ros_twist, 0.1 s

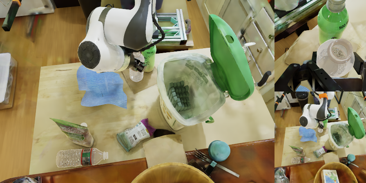R 398 -49 157, -52 35 -78, 61 79 -5, 61. Camera 881 -47 822, -45 0 -89, 1 100 -1

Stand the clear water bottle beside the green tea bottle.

twist: {linear: {x: 0.000, y: 0.000, z: -0.023}, angular: {x: -0.01, y: 0.01, z: 0.04}}
gripper: {position: 0.061}
